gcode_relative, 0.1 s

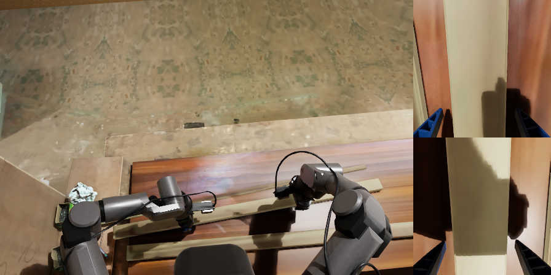R 366 -395 56, -6 9 -99, 99 10 -5, 70. L 324 44 61, -3 -17 -99, -99 -10 5, 70. Camera 78 -26 1253, 45 -2 -89, -8 -100 -2

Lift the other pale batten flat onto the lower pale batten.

T1 G91 G1 X0.4 Y-0.3 Z-0.6 A0.0 B0.0 C0.0 S29.9
T2 G91 G1 X0.0 Y0.0 Z0.0 A0.0 B0.0 C0.0 S30.1
